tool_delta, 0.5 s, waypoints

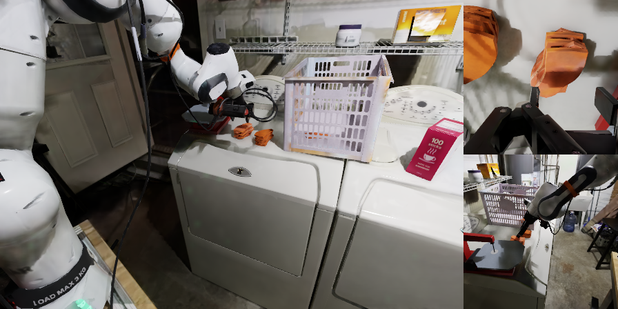R 22 371 882, 19 85 49, -93 0 36, 63. Camera 449, -2 52 85, 100 4 0

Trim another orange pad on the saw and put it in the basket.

R519499524500501500501
